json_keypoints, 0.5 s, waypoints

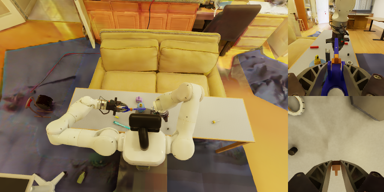R 324 -176 268, 7 -24 -97, 96 27 0, 13. L 311 163 436, 5 -96 -29, -100 -5 0, 26. Camera -164 -8 1500, 49 3 -87, 6 -100 0
{"right": {"points": [315.8, -147.6, 383.9, 307.8, -180.3, 267.5, 339.7, -171.4, 267.5]}, "left": {"points": [305.3, 277.5, 470.8, 287.5, 161.8, 435.8, 333.9, 164.0, 435.7]}}

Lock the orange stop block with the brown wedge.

{"right": {"points": [326.5, -217.7, 540.0, 313.9, -177.5, 427.2, 333.6, -174.2, 427.9]}, "left": {"points": [305.3, 277.4, 470.8, 300.7, 162.3, 435.7, 320.6, 163.3, 435.7]}}
